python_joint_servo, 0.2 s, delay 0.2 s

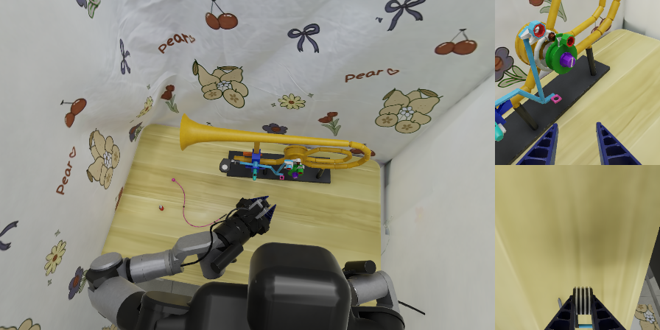R joints 21 -26 7 -138 -36 90 26, 159 -182 53, 10 24 -97, -99 14 -6, 15. L joints -26 49 -55 -132 -11 44 45, 383 -5 214, 71 -60 -36, -68 -71 -17, 35. Camera 20 56 1292, 41 2 -91, 7 -100 1
right.servo_j([0.364, -0.449, 0.118, -2.415, -0.628, 1.579, 0.457])
right.gripper.move(0.015)
left.servo_j([-0.452, 0.856, -0.965, -2.297, -0.200, 0.765, 0.780])
left.gripper.move(0.035)

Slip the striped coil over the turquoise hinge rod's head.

right.servo_j([0.235, -0.449, 0.126, -2.335, -0.683, 1.570, 0.188])
right.gripper.move(0.000)
left.gripper.move(0.034)
